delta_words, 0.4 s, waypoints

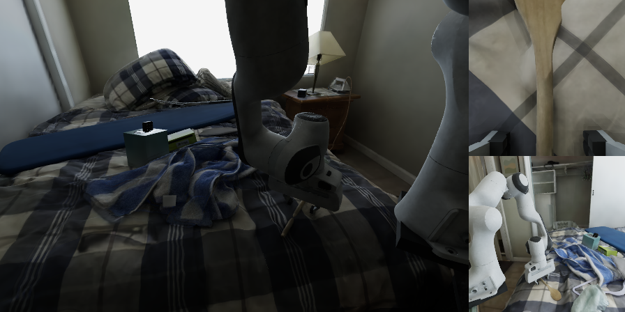R 192 442 529, 6 99 11, 84 0 -55, 57. Camera 518, 0 46 89, 100 1 0

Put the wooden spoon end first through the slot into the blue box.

R left 1 near 1 tipaway 0 close 57
